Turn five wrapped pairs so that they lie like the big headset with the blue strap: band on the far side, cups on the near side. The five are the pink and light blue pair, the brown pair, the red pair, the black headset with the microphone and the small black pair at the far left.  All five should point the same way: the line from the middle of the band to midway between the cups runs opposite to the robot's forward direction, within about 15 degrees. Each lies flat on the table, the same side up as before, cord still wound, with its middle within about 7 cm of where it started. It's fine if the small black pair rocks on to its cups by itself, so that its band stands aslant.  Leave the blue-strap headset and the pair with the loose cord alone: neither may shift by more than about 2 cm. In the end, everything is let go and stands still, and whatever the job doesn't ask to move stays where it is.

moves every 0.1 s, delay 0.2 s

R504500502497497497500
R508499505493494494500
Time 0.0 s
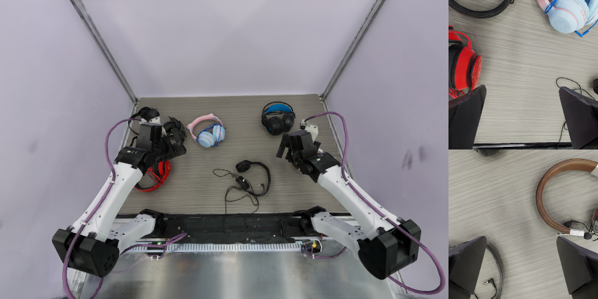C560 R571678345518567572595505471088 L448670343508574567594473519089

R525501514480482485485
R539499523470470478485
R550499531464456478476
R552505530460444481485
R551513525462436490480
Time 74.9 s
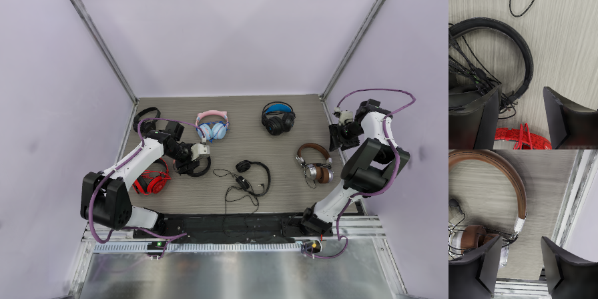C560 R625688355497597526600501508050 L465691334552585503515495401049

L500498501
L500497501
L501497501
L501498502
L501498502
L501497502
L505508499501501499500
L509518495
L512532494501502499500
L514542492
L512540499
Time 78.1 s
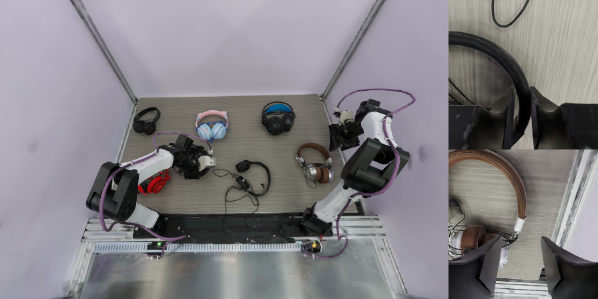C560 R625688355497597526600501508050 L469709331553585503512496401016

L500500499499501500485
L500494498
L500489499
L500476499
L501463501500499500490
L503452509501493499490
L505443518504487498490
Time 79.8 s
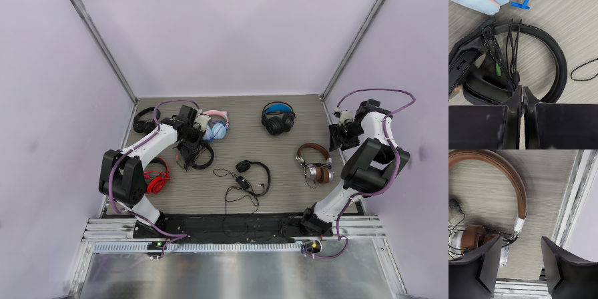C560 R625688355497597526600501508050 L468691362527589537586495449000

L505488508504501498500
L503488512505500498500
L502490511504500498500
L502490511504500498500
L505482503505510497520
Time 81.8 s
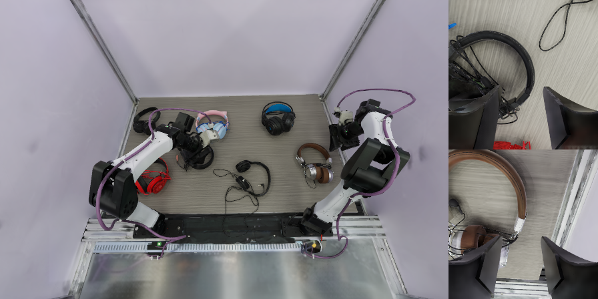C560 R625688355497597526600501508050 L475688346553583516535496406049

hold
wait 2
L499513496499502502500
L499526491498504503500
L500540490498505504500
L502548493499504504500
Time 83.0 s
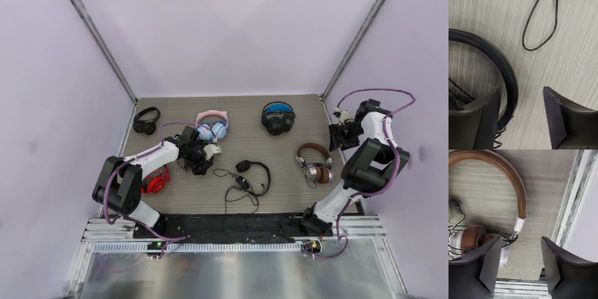C560 R625688355497597526600501508050 L476704339552585508528493404049

L499510508502498502500
L497508505500498503500
L497508503499498503500
L496508502499498503500
L496508502499498503500
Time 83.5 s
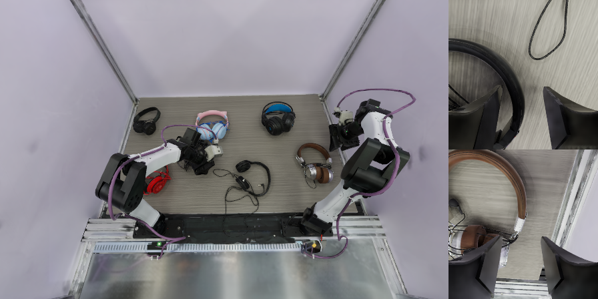C560 R625688355497597526600501508050 L477707341553584511527496404049

L496507502499498503500
L497504501
L498502501
hold
hold
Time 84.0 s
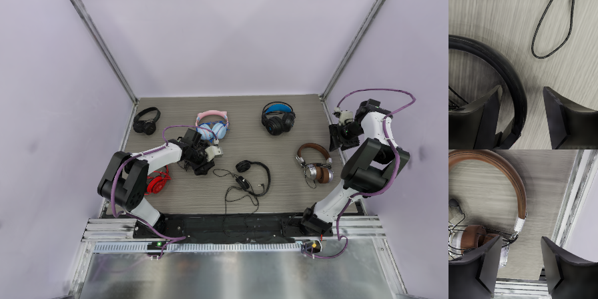C560 R625688355497597526600501508050 L476709342551585511528496404049

hold
L501499500500500499460
L501499500500500499460
L501499500500500499462
L501499500500500500485
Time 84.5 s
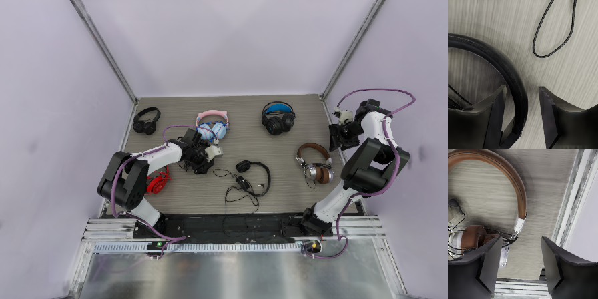C560 R625688355497597526600501508050 L476709342550586512529496404027

L501499500500500500485
L501499500500500500485
L500495497
L499492495
L497484489
L496475484
L494469480
L494466480
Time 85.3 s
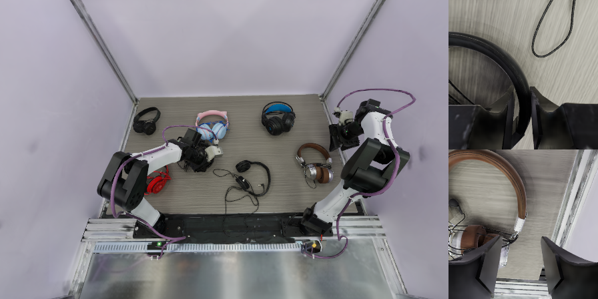C560 R625688355497597526600501508050 L476708341550586511529495404016

L494473483
L494481485
L496489490
L497493494
L498493497
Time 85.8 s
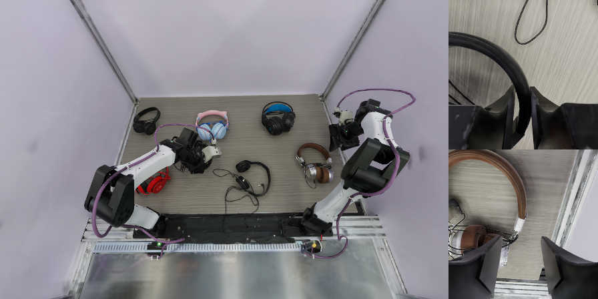C560 R625688355497597526600501508050 L475700335551585511529495405016

L499493499
L499493499
L499493500
L499496501
hold
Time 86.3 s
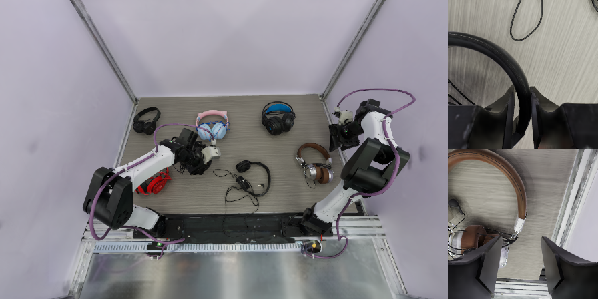C560 R625688355497597526600501508050 L474698334551586511529495405016

hold
hold
hold
hold
L500498500
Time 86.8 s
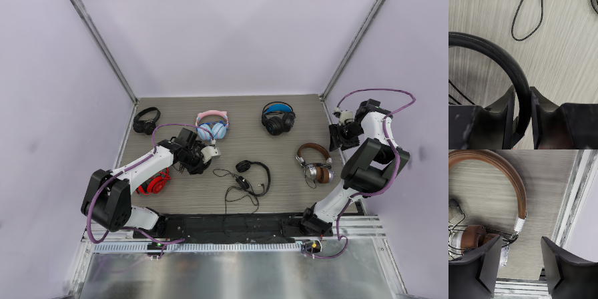C560 R625688355497597526600501508050 L474697334551585512529496404016

L500495500
L500488503500497500490
L501481507500494499490
L502475519501484499490
L503471529502475498490
L500476542502464499490
L496483550502455499490
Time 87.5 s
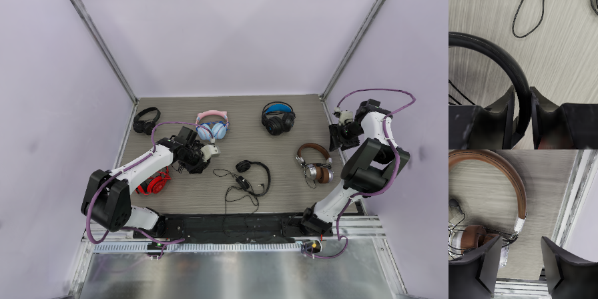C560 R625688355497597526600501508050 L474695335549586513535495407016

L492489560502449499490
L489494568502446499490
L483494576503443498490
L478492581505442499490
L471491582506442499490
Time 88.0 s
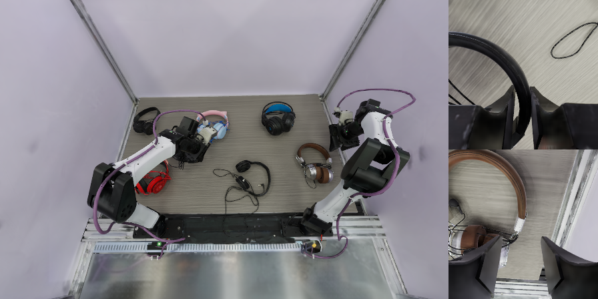C560 R625688355497597526600501508050 L472692349535588533575495434016

L466491582506442499490
L459492581505442500490
L453494579504442500490
L447496573502443501490
L442499566501443502490
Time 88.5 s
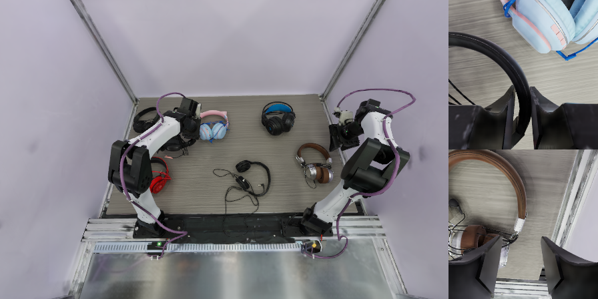C560 R625688355497597526600501508050 L463690378507586550600496493016

L443506553499448502490
L446512541498453503490
L457523523497464503490
L466528512497473503490
L477531501497482503490
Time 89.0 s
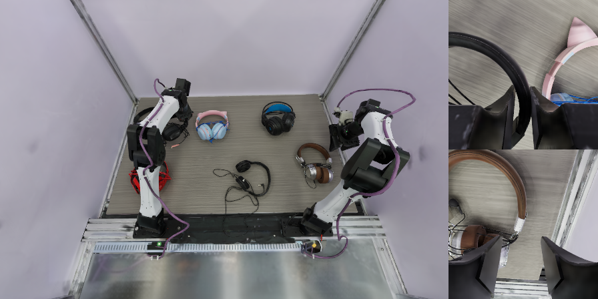C560 R625688355497597526600501508050 L447691405478585547587494550016

L484528501499488503490
L487523502500492503490
L488522502501494503490
L488516503501495503490
L488512503501495503490
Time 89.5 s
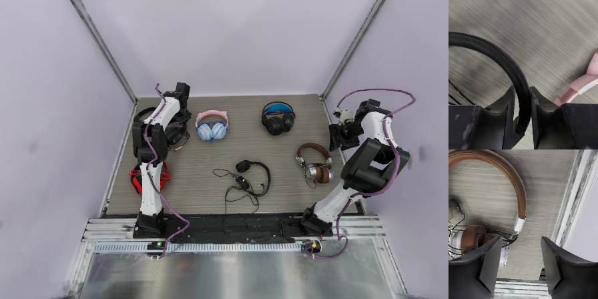C560 R625688355497597526600501508050 L443701405471587540578497563016

L488506504501496503490
L488506503501496504490
L488506502500496504490
L488506501500496504490
L489506501500496503490
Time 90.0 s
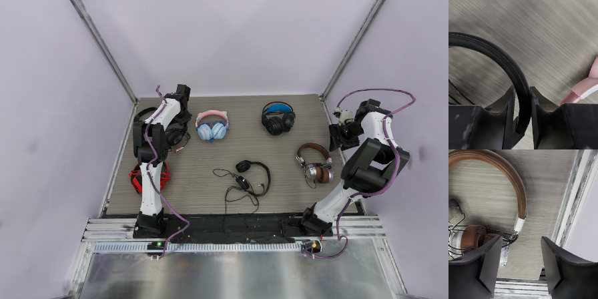C560 R625688355497597526600501508050 L443702406471586541578496563016

L492505500500497502490
L495503500
L499502499
hold
hold
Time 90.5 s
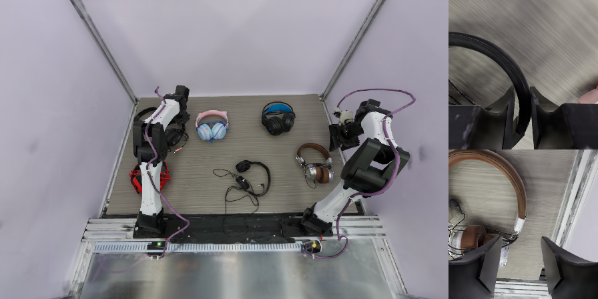C560 R625688355497597526600501508050 L440704406467585540575498566016

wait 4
L501502500
L501505500
L501509500
L501512500
L501512501
L501511502
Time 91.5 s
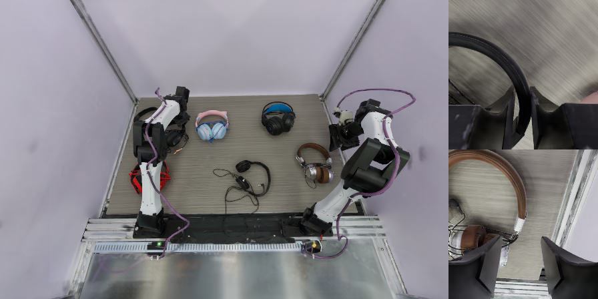C560 R625688355497597526600501508050 L439706406467585540575499566016

L501507503500500500535
L501503502500500500535
L501501502500500500532
L501500502
L501500502
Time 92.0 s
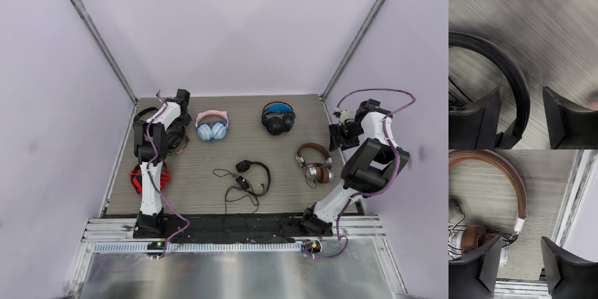C560 R625688355497597526600501508050 L439709405466585539575499566049

L502500502
L502500502
L501500502
L501498502
L501498501
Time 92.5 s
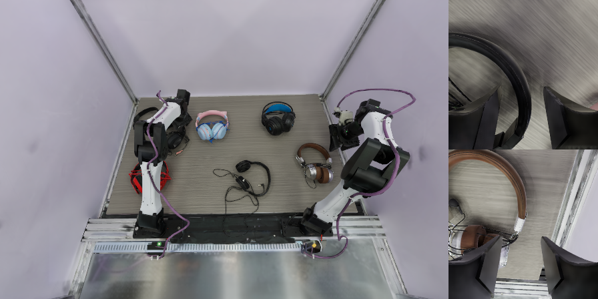C560 R625688355497597526600501508050 L439710406466585539575500566050

L502498501
hold
hold
hold
L501501499
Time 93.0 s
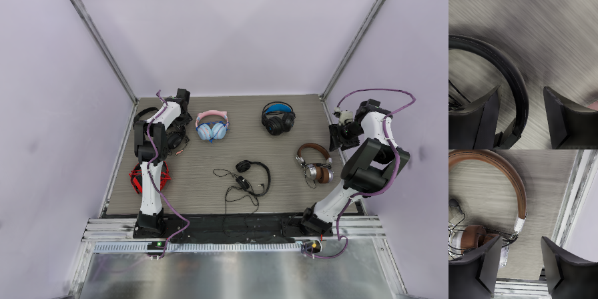C560 R625688355497597526600501508050 L439709406466585540575499566050

L501502499
L501501499
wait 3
L501495499
L501489498
L502479496
L503468496
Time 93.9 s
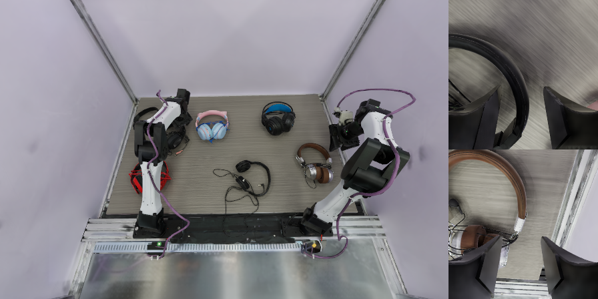C560 R625688355497597526600501508050 L439709406466586539575499566050

L503463496
L503459496
L503458496
L504455496503501499500
L504448496504501499500
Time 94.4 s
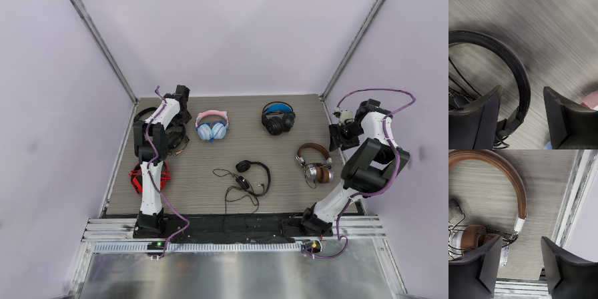C560 R625688355497597526600501508050 L439704405466586537574501567050

L504443496504501499500
L504451496504501500500
L504462495503501500500
L503477493
L503482493
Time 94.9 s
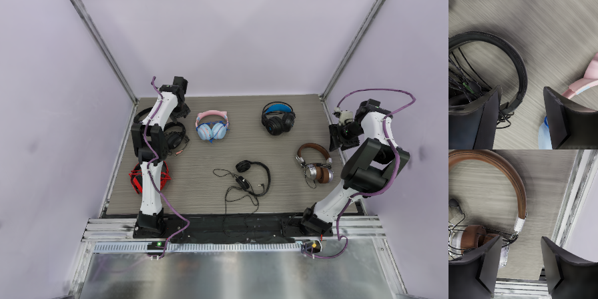C560 R625688355497597526600501508050 L440692406466586538575499567050

L503481497503500500500
L503481499504500500500
L503481500504500500500
L502482501504500500500
L500487501503500500500
